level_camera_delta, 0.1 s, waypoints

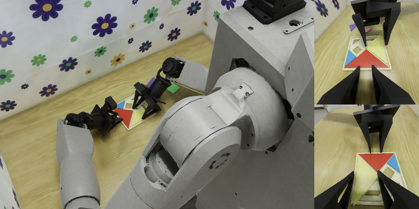R -66 1042 714, -61 61 -51, -60 6 80, 59. L -148 1050 692, 64 56 52, 59 8 -81, 30. Camera 1068, 0 81 58, 100 0 0

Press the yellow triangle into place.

R501505497500500500471 L500502499499500500499
